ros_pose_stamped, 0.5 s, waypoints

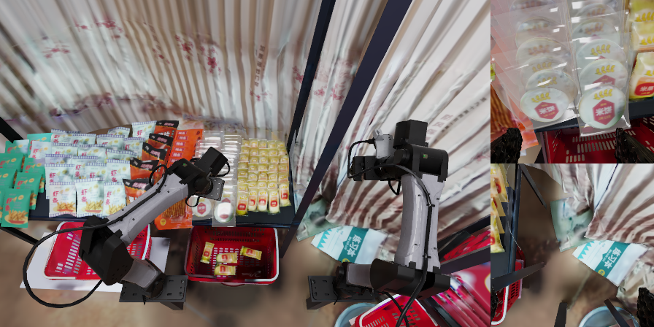R 272 -349 752, 46 2 -89, 1 -100 -1, 94. L 280 137 615, 37 -5 -93, -19 -98 -2, 63. Camera -154 32 1415, 56 -2 -83, 0 -100 2
right_pose: {position: {x: 0.2725, y: -0.3486, z: 0.7523}, orientation: {x: -0.971, y: -0.004, z: -0.239, w: 0.007}}
right_gripper: {position: 0.0940}
left_pose: {position: {x: 0.2798, y: 0.1365, z: 0.6154}, orientation: {x: 0.977, y: -0.097, z: 0.191, w: 0.006}}
left_gripper: {position: 0.0635}

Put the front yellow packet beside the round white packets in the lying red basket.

left_pose: {position: {x: 0.2642, y: 0.0285, z: 0.5185}, orientation: {x: 0.960, y: -0.075, z: 0.267, w: 0.016}}
left_gripper: {position: 0.0467}
